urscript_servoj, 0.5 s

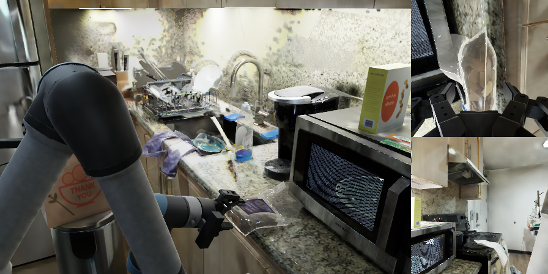R joints -167 -54 128 -230 -85 99, 570 299 45, 86 31 -40, -44 6 -90, 70. Camera 262 -442 580, 27 89 -36, 96 -29 0
servoj([-2.9069, -0.9422, 2.2310, -4.0191, -1.4752, 1.7358])
rq_move(45)

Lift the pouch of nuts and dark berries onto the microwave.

servoj([-2.8895, -0.9394, 2.2152, -3.9991, -1.5169, 1.7278])
rq_move(44)
